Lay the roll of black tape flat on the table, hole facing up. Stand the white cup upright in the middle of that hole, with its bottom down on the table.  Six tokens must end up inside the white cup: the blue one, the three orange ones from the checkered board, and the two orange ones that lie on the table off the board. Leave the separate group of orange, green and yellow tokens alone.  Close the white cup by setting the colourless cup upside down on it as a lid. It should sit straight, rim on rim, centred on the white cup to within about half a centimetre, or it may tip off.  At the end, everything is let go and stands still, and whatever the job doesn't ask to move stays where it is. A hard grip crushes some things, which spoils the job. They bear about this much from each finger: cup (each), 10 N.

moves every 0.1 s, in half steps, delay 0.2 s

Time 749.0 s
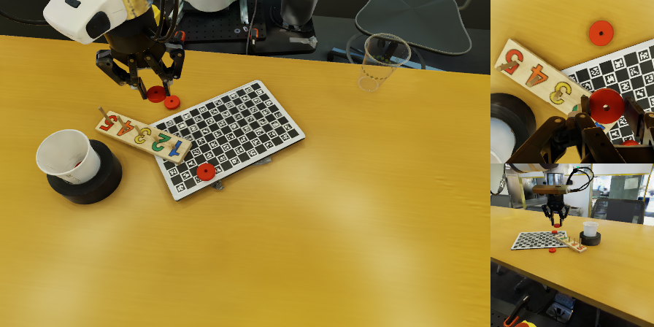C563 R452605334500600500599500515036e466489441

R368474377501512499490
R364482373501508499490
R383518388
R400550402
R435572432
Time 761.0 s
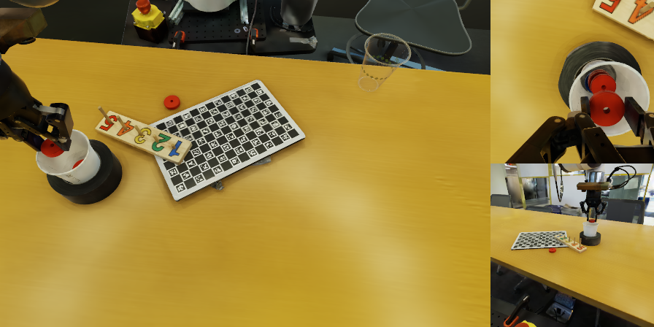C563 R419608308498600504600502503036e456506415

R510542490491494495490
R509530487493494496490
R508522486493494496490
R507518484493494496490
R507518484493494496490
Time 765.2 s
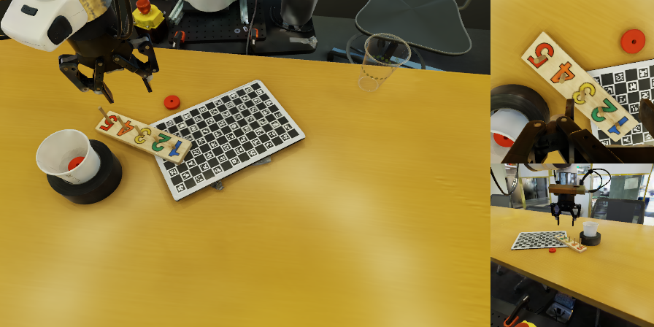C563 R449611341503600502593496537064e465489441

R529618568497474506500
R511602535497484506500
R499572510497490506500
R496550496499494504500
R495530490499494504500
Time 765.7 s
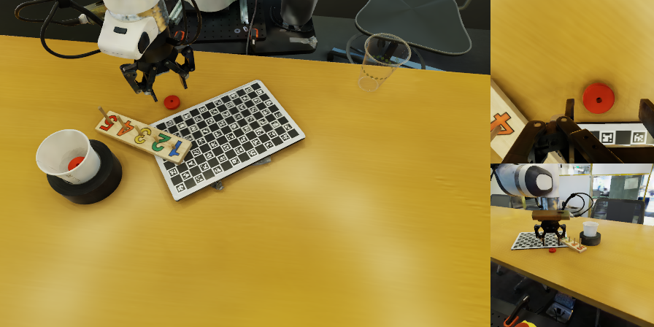C563 R456631355502600501587498549064e466488443

R494516489499496504500
R494508489
R494504489
R495504490
R495504490
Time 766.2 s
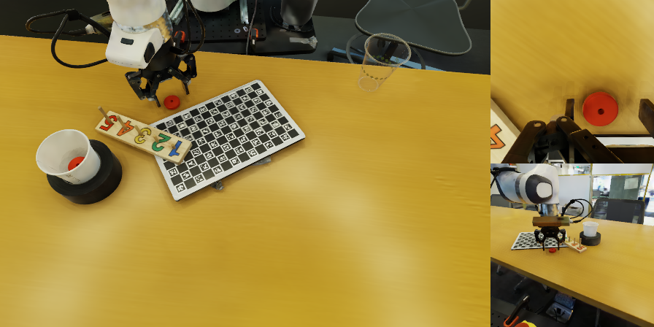C563 R456634356502600501587498550064e466489440

R495504490
R497506492
R498504493
R500504494
R500502497
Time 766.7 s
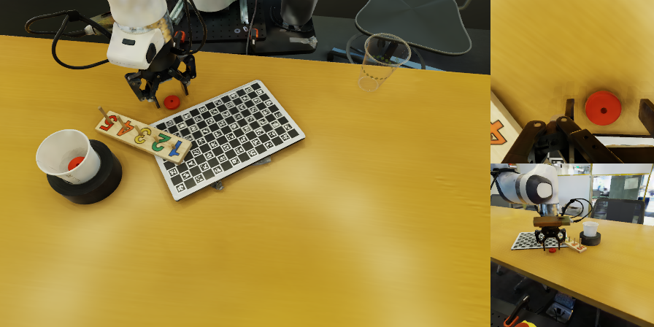C563 R456634355500600501585500552064e466489440

hold
hold
hold
hold
hold
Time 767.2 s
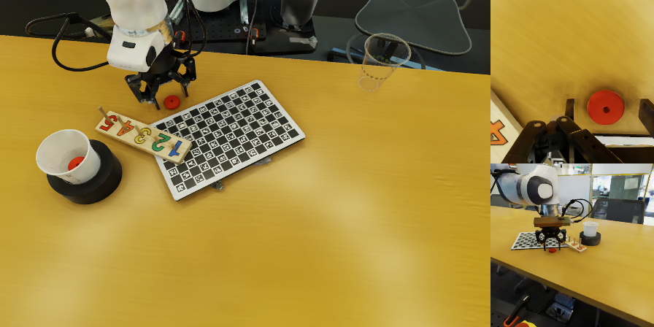C563 R456635354500600501586500551064e466490439

R500498500500500500460
R500498500500500500460
R500498500500500500460
R500498500500500500460
R500498500500500500460
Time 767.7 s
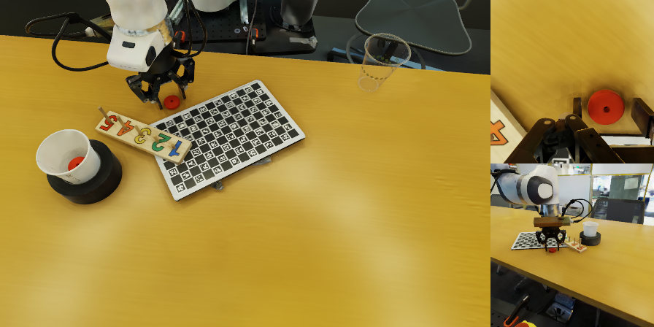C563 R456635354500600501586500551041e466490439

R500498503500500500464
R500498503500500500464
R500498503500500500464
hold
hold
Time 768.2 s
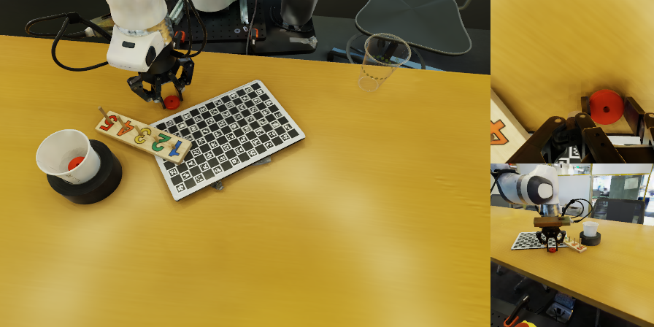C563 R456635354500600501586500551036e466489440

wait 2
R500480500
R500460500
R494412495
R491370492
R476338475501510499490
R465322462501520499490
R445338438503530497490
R432360418503534497490
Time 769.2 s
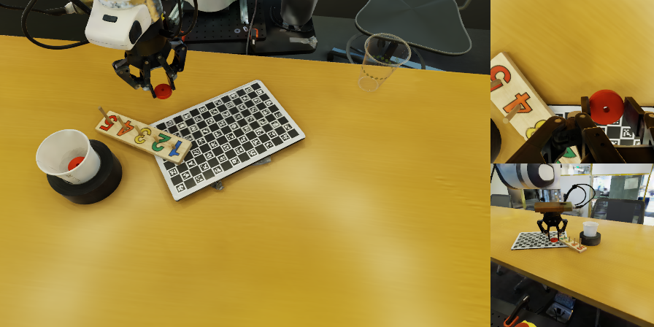C563 R453615349499600499588501548036e467487447

R416404394504536496490
R406440375507538496490
R399484356507538496490
R395516342508536494490
R398552340508536494490
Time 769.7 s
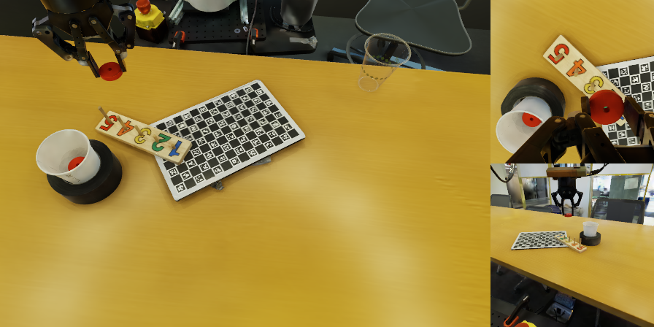C563 R437591333498600497596503526036e464488445

R401574339508536494490
R433590381507526493490
R466596419505516491490
R493592455505508488490
R505580474504504490490
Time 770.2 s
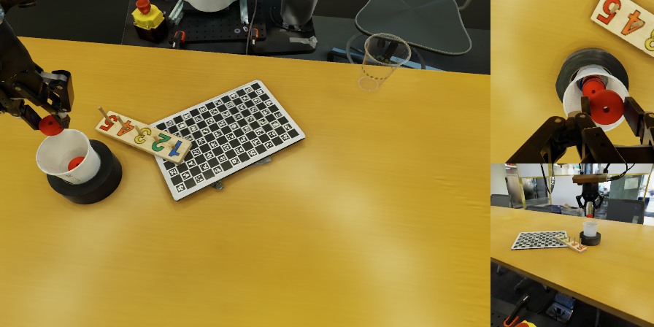C563 R420601311496600500600504507036e458500423

R508560480500502492490
R508548483497502492490
R508532486497502492490
R509522487497502492490
R508516488497502492490
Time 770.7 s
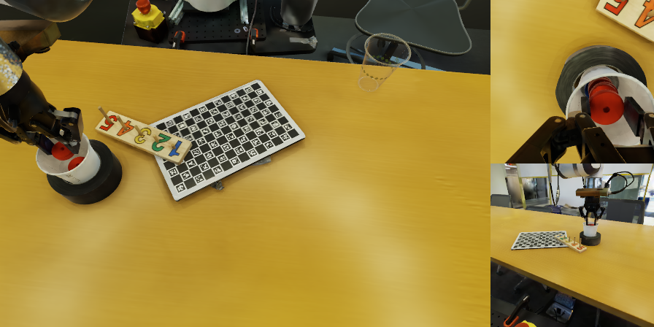C563 R420611309497600502600503506036e456505416

R508514488497502492490
R508514488497502492490
R508514488497502492490
R507512490497500494490
R503510491
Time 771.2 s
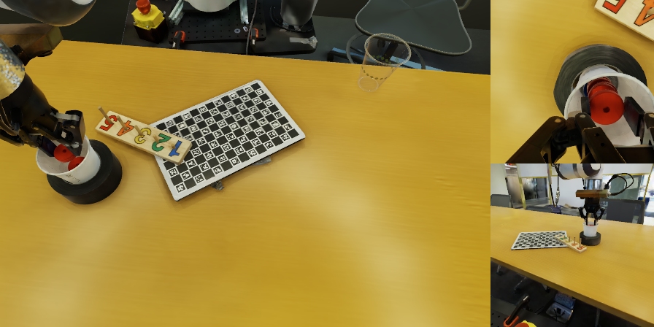C563 R420612309498600502600502505036e456506416

R503506494
R501502496
hold
hold
hold
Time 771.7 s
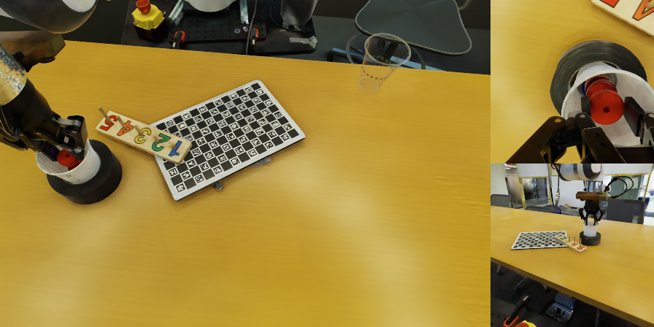C563 R421614307500600501600500505036e455507415

hold
hold
hold
hold
hold
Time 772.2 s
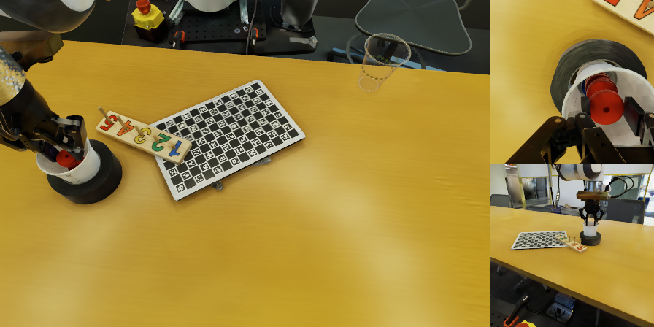C563 R420614307500600500600500506036e455507415

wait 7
R500500503501500499514
R500500503501500499509
R500500503501500499509
hold
hold
hold
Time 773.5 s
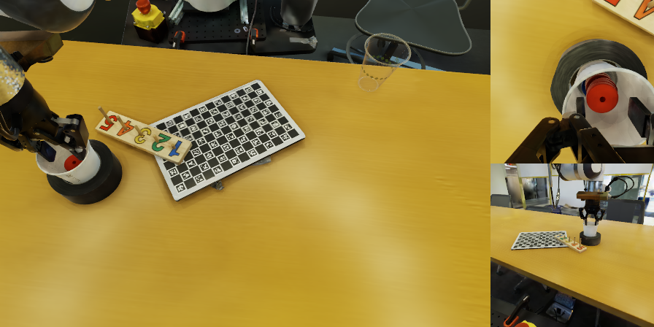C563 R420614307500600500600500506045e455507415

hold
hold
hold
hold
hold
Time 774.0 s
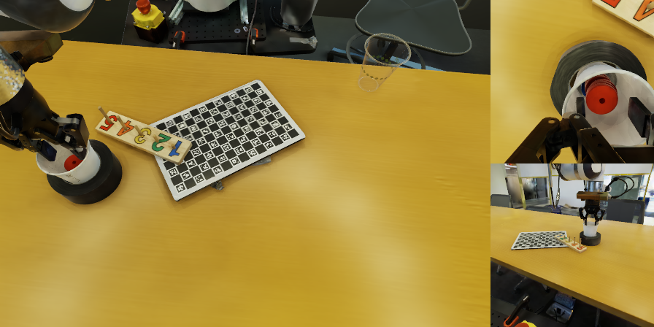C563 R420614307501600501600499506045e455507415

R501486499
R501474499
R517442508504508496500
R536412520508518488500
R579410544515532478539
R617420562522544471539
R643448578527552468536
